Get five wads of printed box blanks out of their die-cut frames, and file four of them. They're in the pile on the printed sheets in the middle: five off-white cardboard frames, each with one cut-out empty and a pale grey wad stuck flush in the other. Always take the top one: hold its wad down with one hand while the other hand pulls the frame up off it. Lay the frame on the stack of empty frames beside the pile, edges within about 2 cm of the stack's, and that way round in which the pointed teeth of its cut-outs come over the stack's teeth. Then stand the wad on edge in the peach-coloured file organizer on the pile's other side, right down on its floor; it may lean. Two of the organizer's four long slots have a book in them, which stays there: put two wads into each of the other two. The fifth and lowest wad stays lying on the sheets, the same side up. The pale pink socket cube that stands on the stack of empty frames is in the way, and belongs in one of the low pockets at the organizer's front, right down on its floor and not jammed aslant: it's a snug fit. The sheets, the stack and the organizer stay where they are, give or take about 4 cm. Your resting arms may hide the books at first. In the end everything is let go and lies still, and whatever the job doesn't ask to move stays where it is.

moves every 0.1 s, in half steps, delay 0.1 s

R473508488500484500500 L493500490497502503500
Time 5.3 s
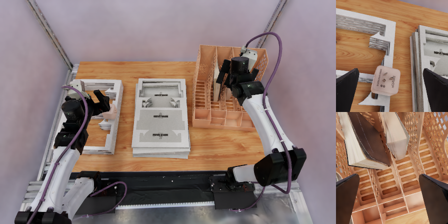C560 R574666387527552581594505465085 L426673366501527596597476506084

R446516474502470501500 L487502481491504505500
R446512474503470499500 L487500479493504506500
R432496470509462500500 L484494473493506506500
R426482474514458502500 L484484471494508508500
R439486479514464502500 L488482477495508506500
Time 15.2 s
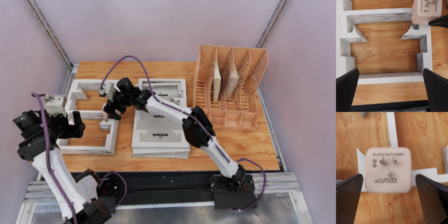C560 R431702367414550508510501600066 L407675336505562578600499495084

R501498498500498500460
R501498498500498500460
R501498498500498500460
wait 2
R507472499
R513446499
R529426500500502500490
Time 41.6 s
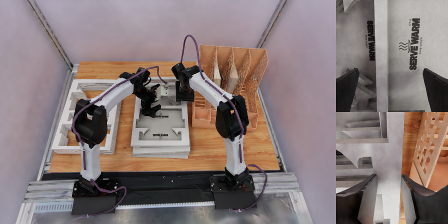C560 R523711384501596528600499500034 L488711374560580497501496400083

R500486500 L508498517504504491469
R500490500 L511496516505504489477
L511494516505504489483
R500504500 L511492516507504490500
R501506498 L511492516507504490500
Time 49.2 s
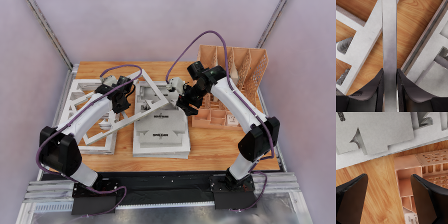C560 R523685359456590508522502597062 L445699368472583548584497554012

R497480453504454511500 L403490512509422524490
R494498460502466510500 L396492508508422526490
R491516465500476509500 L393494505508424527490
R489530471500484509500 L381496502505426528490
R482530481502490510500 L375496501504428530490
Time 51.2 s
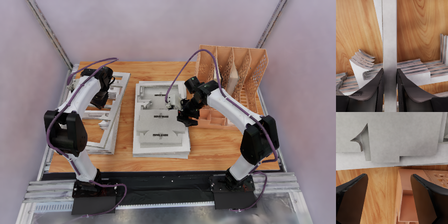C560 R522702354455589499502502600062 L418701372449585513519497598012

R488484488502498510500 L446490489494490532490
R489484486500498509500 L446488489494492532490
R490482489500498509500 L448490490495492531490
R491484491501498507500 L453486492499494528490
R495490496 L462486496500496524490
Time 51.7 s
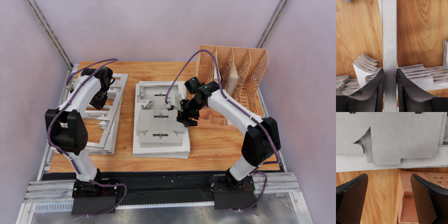C560 R521701353452588500501501600062 L415701371445583509516500599012

R499498497 L470486500502498521490
L478488501502500516490
L484490502501502513490
R502504501 L488494501500502509490
L495496502
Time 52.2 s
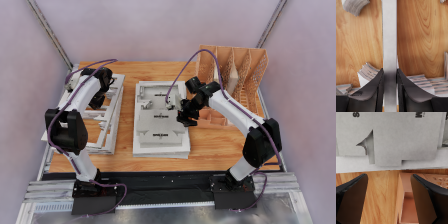C560 R521700352451587500500500600062 L411700370438578508514501599012

hold
hold
hold
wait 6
R505532498 L499512502501496498490
R508558497499502497500 L497522503501492498490
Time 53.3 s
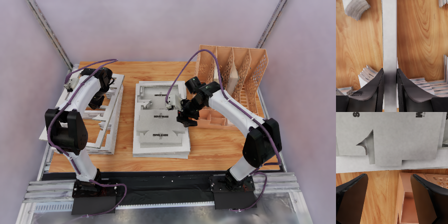C560 R521700352451587500500500600062 L411699370436577508514501599012

R511566496 L497526503501490498490
R504556506 L496538505503486499490
R497544516507502503500 L494542504505482498490
R495532517507502503500 L492536503505482498490
R494528515 L489540500505482498490
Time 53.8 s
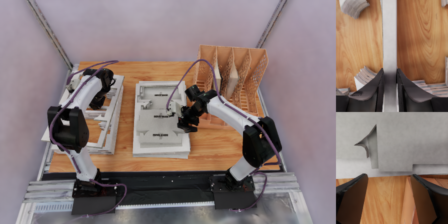C560 R522712350452588498501503600062 L411703371436577506512502599012

R489520515 L487540499504482500490
R491520511 L487540499504482500490
R491522509 L490538498503484499490
R491524505 L491534496503488499490
R491524505 L492530494503490499490
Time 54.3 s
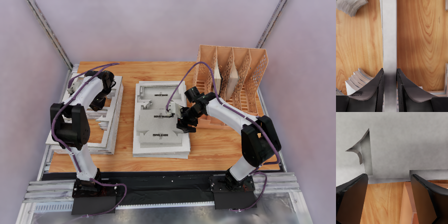C560 R521714351451587500502501600062 L410708372436577503506500600012

R492518503 L492530492503492499490
R497512503 L494530493503492499490
R498508504 L494528495501492498490
R499508502 L494522495501492498490
R501508503 L494518495501492498490
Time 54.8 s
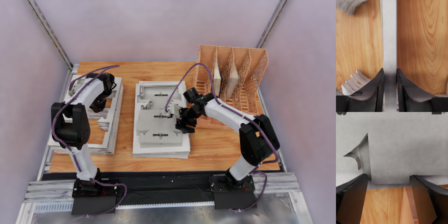C560 R520716352450587500502501600062 L410711372436577503505500600012

R501508503 L494516493501492498490
R501506503 L494514493501492498490
R500504500 L495514491501492498490
L495512491500494500490
L497512492
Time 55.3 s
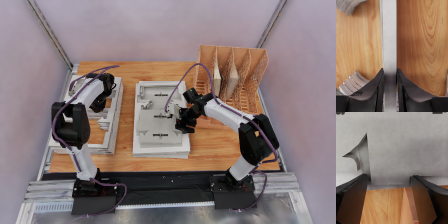C560 R520717352451587500502501600062 L409712372436577503503499600012

L497512492
L497512492
L497512492
L497512492
L497512492
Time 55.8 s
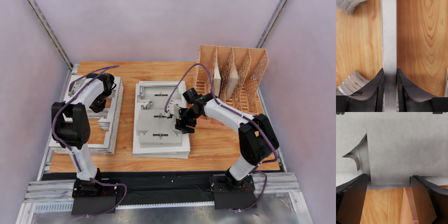C560 R520717352451587500502501600062 L409712372436577503502498600012

L497512492
L497512492
L497512492
R500502500499500497494 L497512492496498498529
R500502500500500500494 L497512492496498498529
R500502500498500499488 L497512492496500498526
R500500496498500499488 L502510490495500498500
R501500494496500498488 L507506494
R501500492496500500488 L509502500
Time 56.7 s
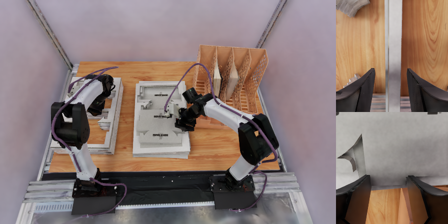C560 R520717353451587502502499600048 L408713371435576502500498600040

R502500490496500500488 L509502500
R501500492496500500488 L509502500
R501500492496500500488 L509502500
R501500494496500500488 L507502499
R501500494496500500494 L505502498
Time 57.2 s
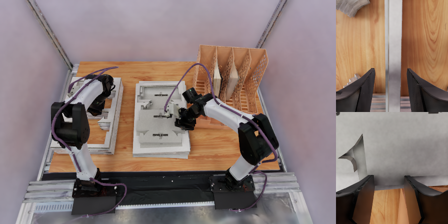C560 R520717353451587502502499600040 L408713371435576502500498600040

R501500494496500500494 L504502500
R501500494496500500494 L503482497
R501500494496500500504 L503462497
R500482496 L503432488
R500466496 L502410481
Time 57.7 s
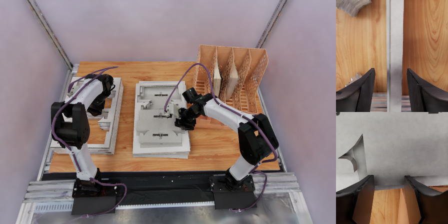C560 R520717353452587502502499600040 L408711371435576501500499600040

R494432499499500506500 L503392464
R486400502503498512500 L502376451
R479378508509498519500 L503396458
R470364517515498526500 L503426469
R469372521518498528500 L503460477
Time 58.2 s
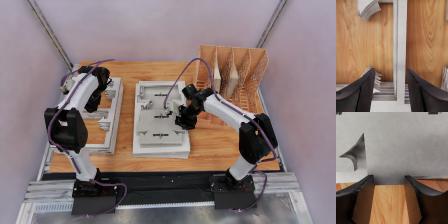C560 R520710351454589495503507600041 L408697367436576501500500600040

R467362525523498528500 L505478489
R467354525526498525500 L505482494
R469364526527498523500 L505482498
R473362527532500512500 L502484501505500498500
R480364526535500500500 L502484501505500498500
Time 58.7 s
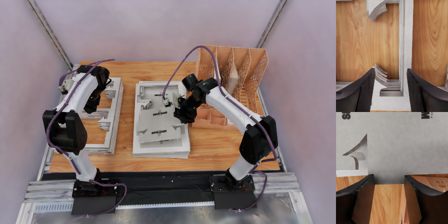C560 R517696352450586496502506600041 L408695365436576499501502600040

R484384526535500500500 L499488502
R492394532537502490500 L499496502
R505418533534506482500
R505416537536508479500 L499504502
R505428537534506487500 L499504502
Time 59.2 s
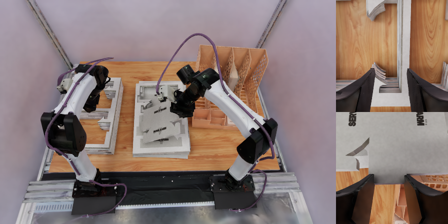C560 R514681352456590502500498600041 L409692365436577501501499600040

R510432537534508489500 L499504502
R512434538535508491500 L499504502
R506432540535506491500 L499504502
R503436538534504493500 L499504502
R503436538532504497500 L499504502
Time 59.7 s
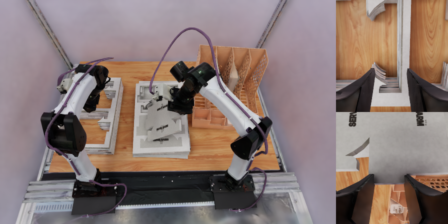C560 R515676352467594507500493600041 L409692365436577501501499600040

R503438537534506498500 L499504502
R503436537533506499500 L499504502
R501436538533504499500 L499504502
R499442537531504503500 L502504501
R499448537530504507500 L502504501
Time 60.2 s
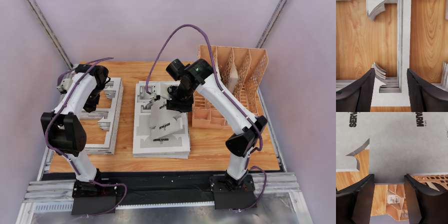C560 R515672353473596510499490599041 L409692365436577501501499600040

R500454535529504509500 L502504501
R500454535529504509500
R498454534529504509500
R498454534529504509500
R497456531528502510500
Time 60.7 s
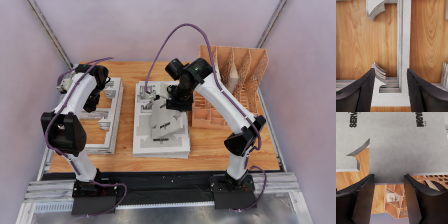C560 R515672354475596511499488599041 L409692365436577501501499600040

R497460527524502511500
R494466519518500513500
R495470511513500510500
R495478506508498508500
R497490503504498506500
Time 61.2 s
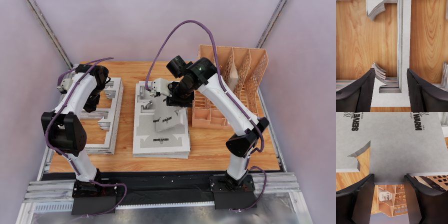C560 R515667357473594522501478597041 L409693365436577501501499600040

hold
R498506499
R497510497
R498514495495498498500
R498514495495498498500
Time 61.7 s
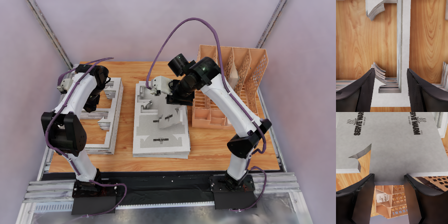C560 R515665358470592525502475597041 L409693365436577501501499600040

R500512496495500498500
R499510497
R501506498
R501506498
R501506498
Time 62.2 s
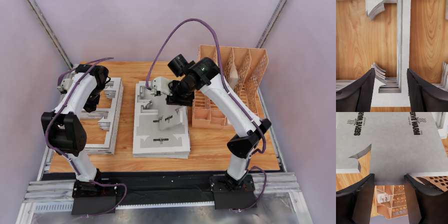C560 R515666357470592523501476597041 L409693365436577501501499600040

R503482503513504495490 L500500500500516500500
R506456511528508491490 L500500500500532500500
R510432517543512486490 L501496503502546501500
R512408523556514488490 L503478508507554499500
R518396528562518488490 L504466515512558499500
R526392531565522487490 L505468518512560499500
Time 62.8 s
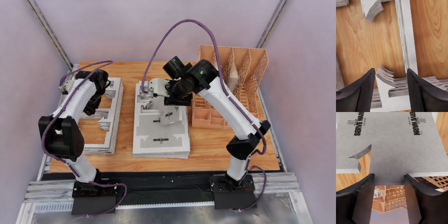C560 R513660358475590535499463593041 L409696364437577510519503598040

R531384534568524489490 L507476518507562499500
R532374536572524490490 L508480521507562499500
R535372535574526491490 L507478523507562499500
R536366538576526492490 L504478521509562500500
R545366537576526492490 L504474521509562500500
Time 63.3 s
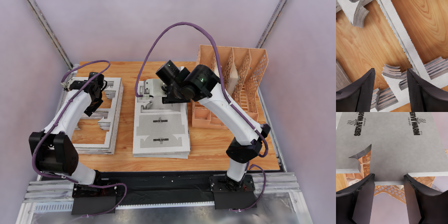C560 R514649360485578560498439579040 L410695364446579530552503586040

R552362536575526494490 L505474522512562499500
R578372530570526494490 L506474525512562499500
R600386522562528493490 L506474525512564499500
R616412514550526491490 L506474525512558499500
R621424512539526496490 L506474525513554499500
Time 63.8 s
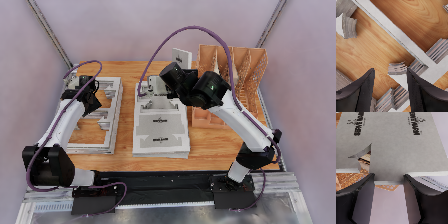C560 R521636362491559580497419559040 L411695364460580544577503564040

R622438515534526498490 L509474524513548499500
R594448515528524497490 L508474521513536499500
R587454512526520496490 L506472520513534499500
R585458511524518495490 L506472520514536498500
R598466511522520495490 L504474519514538498500
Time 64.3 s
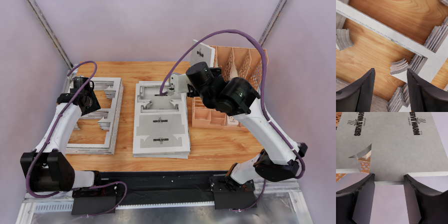C560 R538631362497552585499415552040 L412695365473581552590502544040

R584462509521518498490 L503472519516532498500
R581458505520514500490 L505472518516532498500
R576460505520512500490 L507472518516534498500
R586470508518512499490 L507472518516538498500
R570472509516512498490 L506472520515532500500
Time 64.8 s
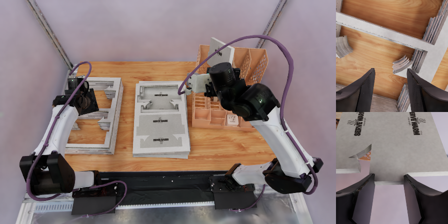C560 R553630362503549587500413549040 L412695364482582555595500530040

R571466508518510499490 L507472518515534500500
R569464511518508499490 L507470518516536498500
R579470513518508499490 L504470519516538498500
R565468511518508499490 L504470519518532499500
R563464511518504499490 L507468518518524499500
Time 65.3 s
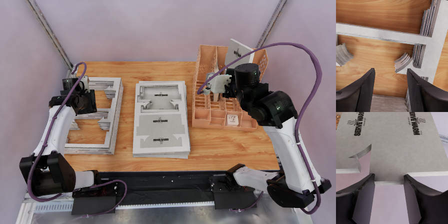C560 R571631360511549586502413549040 L413695365494582556599499512040

R564460513521502498490 L509470519518516499500
R576462516521504498490 L504470519518510499500
R563462517521504498490 L503470519516506498500
R556456516521500496490 L501470518516506498500
R558454522523498497490 L500472515515504500500
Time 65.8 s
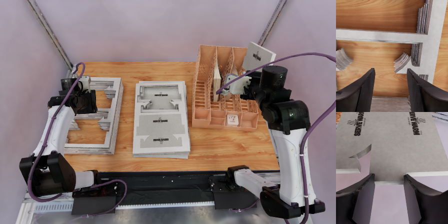C560 R587631358517549585504413549040 L414694365499581558600498505040

R573454524524498495490 L501478513513502501500
R560454522523500493490 L500486511506502501500
R552466532517496492490 L499496506
R547480543510492493490
R535506559497492497490
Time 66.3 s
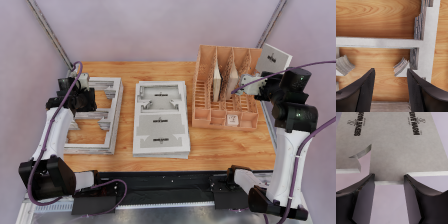C560 R599632357520550585506413549040 L414690367500577563600498503040

R530530570485496495490
R512534571483494495490
R504538565480494496490
R507534558480496496490
R511526553483500495490
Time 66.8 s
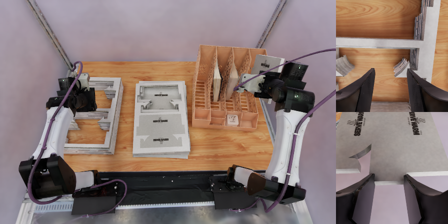C560 R603645365516564575507424564040 L414691367500578563600498503040

R517528560480500496490
R522530564480500496490
R524526565482498496490 L500502496
R525530568479498497490 L500502496
R526534569478496501490 L500502496
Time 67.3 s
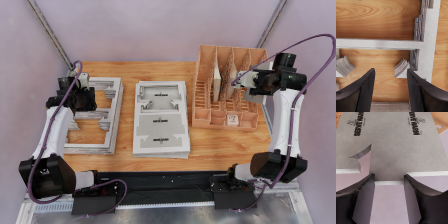C560 R604658374511579560507439579040 L414690367500578563600498503040

R527532567478496501490
R527540567477496503490
R526544560476496505490
R523532543481498504490
R519526535483498503490
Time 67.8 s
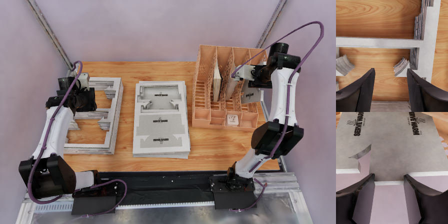C560 R608668387507589545507454589040 L414691367500578562600498503040

R516520527485498504490
R515516524485498504490
R513514519488498503490
R512516512488498503490
R510514507488498503490
